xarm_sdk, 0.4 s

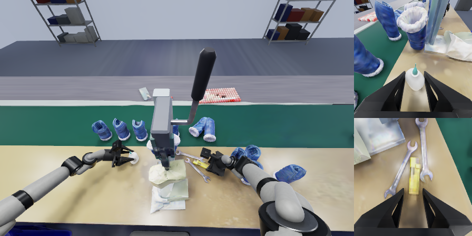R 454 -311 27, 17 43 -89, 93 -37 0, 42. L 489 98 64, 23 -84 -49, -97 -26 0, 42. Camera 172 -161 739, 65 3 -76, 2 -100 -2
right.set_servo_cartesian([453.5, -310.9, 27.2, 179.9, -27.6, 68.4])
right.set_gripper_position(398)
left.set_servo_cartesian([489.1, 97.7, 64.0, -179.7, -60.7, -75.2])
left.set_gripper_position(396)

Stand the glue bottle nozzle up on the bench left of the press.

right.set_servo_cartesian([455.2, -309.7, 16.3, 179.8, -28.1, 68.3])
right.set_gripper_position(413)
left.set_servo_cartesian([488.3, 98.7, 62.3, -180.5, -60.4, -74.5])
left.set_gripper_position(0)
